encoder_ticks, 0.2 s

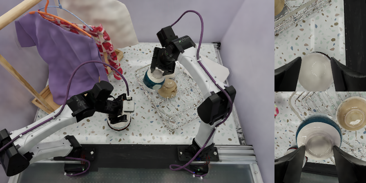R joints 26 105 110 -71 0 36, 351 -105 228, 36 18 -91, -12 -96 -24, 58. L joints -48 60 49 -32 28 33, 145 46 186, 7 -79 -61, -99 0 -11, 60. Camera -164 0 952, 48 0 -87, 0 -100 0
2349,3243,3299,1244,2052,2458,58,1500,2734,2604,1681,2364,2419,60

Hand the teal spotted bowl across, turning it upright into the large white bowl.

2301,3097,3094,1443,1884,2485,18,1528,2686,2542,1877,2483,2294,61
